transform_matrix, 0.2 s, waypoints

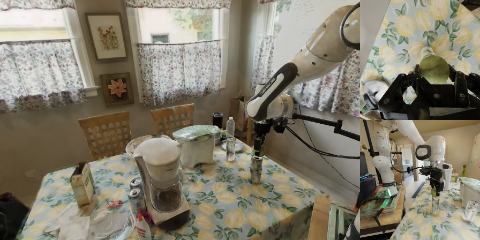R 396 -273 190, -1 0 -100, -11 99 0, 66. Camera 171 552 702, 63 -68 -38, -75 -66 -6
matrix: -0.994 -0.106 -0.011 0.396 -0.106 0.994 -0.002 -0.273 0.011 -0.001 -1.000 0.190; gripper: 0.066

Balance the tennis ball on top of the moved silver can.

matrix: -0.994 -0.111 0.005 0.400 -0.111 0.994 0.002 -0.279 -0.005 0.002 -1.000 0.183; gripper: 0.055
